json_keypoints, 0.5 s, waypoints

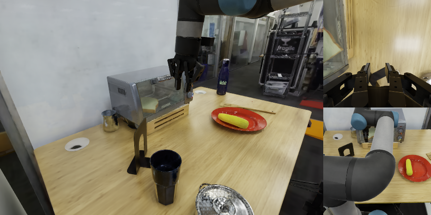R 514 104 250, 10 1 -100, -99 -11 -10, 30. Camera 165 494 401, 70 -59 -41, -65 -76 -2
{"arm": {"points": [502.1, 103.6, 369.1, 538.2, 106.8, 252.0, 489.0, 101.6, 247.3]}}

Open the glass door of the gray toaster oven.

{"arm": {"points": [609.6, 42.7, 417.1, 650.2, 46.5, 301.5, 601.0, 41.2, 294.8]}}
